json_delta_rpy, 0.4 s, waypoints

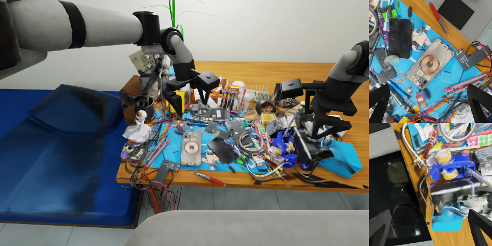R 391 -268 219, 0 0 -100, 97 -26 0, 89. L 468 40 205, -28 -20 -94, -60 80 1, 89. Base. Camera 65 62 561, 69 0 -72, 0 -100 0

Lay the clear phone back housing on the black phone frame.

{"right": {"position": {"x": 0.2, "y": 0.0, "z": 0.2}}, "left": {"position": {"x": 0.1, "y": -0.1, "z": 0.0}, "rotation": {"roll": -0.1, "pitch": 0.0, "yaw": 0.0}}, "base": {"forward": 19.5, "left": -1.1, "turn_left": 0.0}}
